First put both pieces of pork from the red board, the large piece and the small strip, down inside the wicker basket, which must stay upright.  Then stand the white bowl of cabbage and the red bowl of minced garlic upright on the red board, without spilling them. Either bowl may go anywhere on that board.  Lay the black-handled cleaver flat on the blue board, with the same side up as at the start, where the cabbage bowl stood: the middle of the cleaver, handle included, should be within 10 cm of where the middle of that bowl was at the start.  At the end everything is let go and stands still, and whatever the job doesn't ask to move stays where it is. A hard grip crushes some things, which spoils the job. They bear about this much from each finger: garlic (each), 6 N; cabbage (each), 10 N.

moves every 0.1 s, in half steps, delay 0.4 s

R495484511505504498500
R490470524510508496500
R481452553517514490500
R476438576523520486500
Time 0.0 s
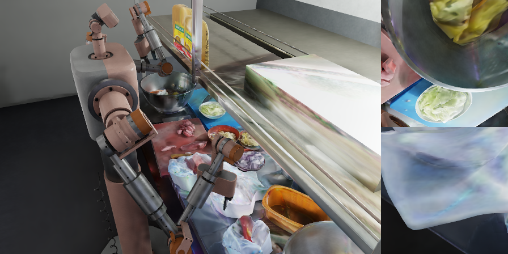C534 R521718434500600499589499455078e487701389 L443655637525596512530480593079e465649604

R474448602522522487500e519506586
R474462617518522488500e518502594
R471474624514520486500
R470482628514524486500
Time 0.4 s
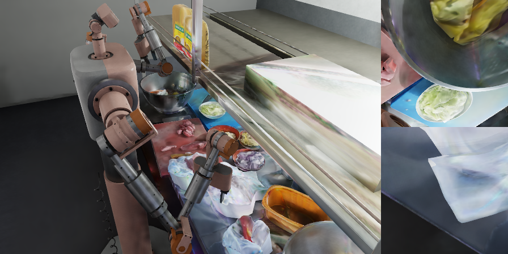C534 R518710441505600507585499447078e488702397 L443655637525596512530480593079e465649604

R465496628513524488500
R461506629512522486500
R457516627510524485500e462506567
R456522625510524487500e463504560
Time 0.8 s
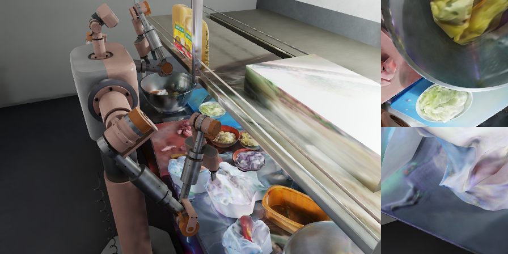C534 R512703467518597517569499428078e488704418 L443655637525596512530480593079e465649604

R463524623508522486500
R471524624508522486500
R488526627505522487500
R502526628505522489500e496474574
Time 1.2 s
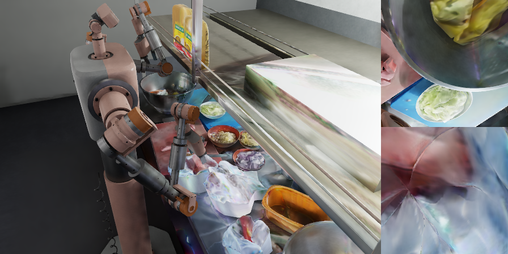C534 R505705491531593520556500417078e482705433 L443655637525596512530480593079e465649604

R506528623500520496500e509464579
R508528618497516503500
R500530601492510519500
R493530588492504531500
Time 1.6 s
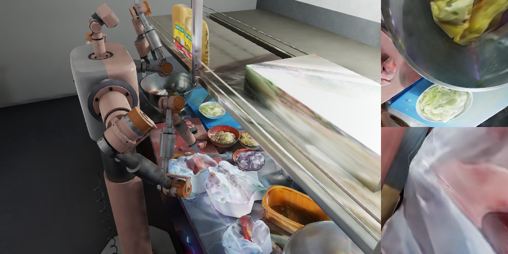C534 R502710517543588518539500408078e475703448 L443655637525596512530480593079e465649604

R501536556489500526500
R507544531492500519500e550460516
R506540513496500509500
R504530502
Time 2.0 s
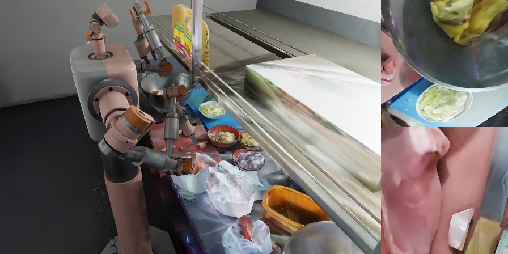C534 R501716540537592512528501404078e481693463 L443655637525596512530480593079e465649604

R501518498
R501506498
hold
hold
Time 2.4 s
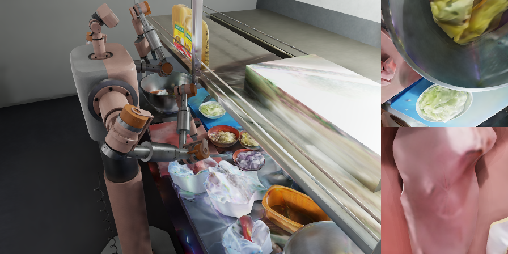C534 R502724546527596507528499404078e493684467 L443655637525596512530480593079e465649604

hold
R502514501500498500500
R503526499
R501540498500498500500
R501552498
R501540498
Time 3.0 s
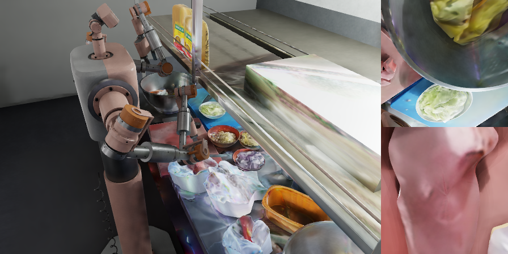C534 R503725546527596508529499404078e493685466 L443655637525596512530480593079e465649604

R501522498
R501510498500498500495
R501504498500498500495
R500500500500500500490
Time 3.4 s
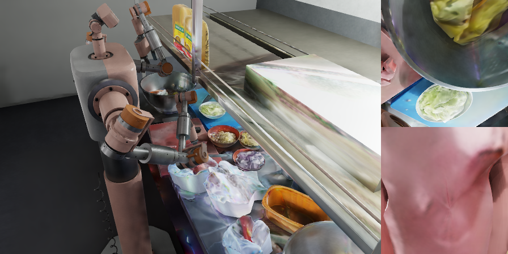C534 R503733546527596508530500405078e492687463 L443655637525596512530480593079e465649604

R497500501500500500490
R498500499500500500490
R500500500500500500490
R500500500500500500490
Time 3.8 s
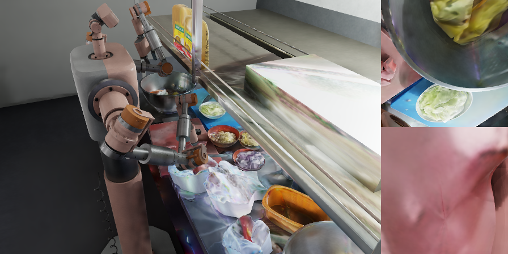C534 R503735546527596508530499405072e491688463 L443655637525596512530480593079e465649604

R500500500500500500490
R500500500500500500490
R500500500500500500495
R500500500500500500495
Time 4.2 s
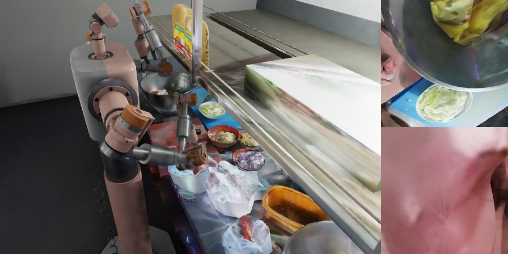C534 R503735546527596508531500405062e491688463 L443655637525596512530480593079e465649604

R500500500500500500495
R500500500500500500505
hold
hold
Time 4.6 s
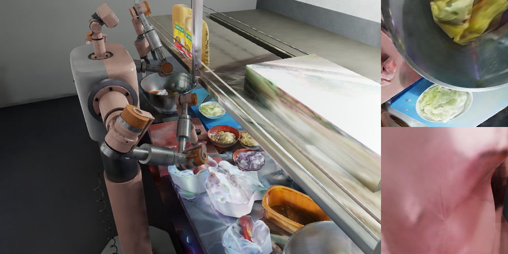C534 R503735546527596508531500405061e491688463 L443655637525596512530480593079e465649604

R496490498
R491480494
R490460494
R488444493
R511438489508498497500
R534440486513496494500
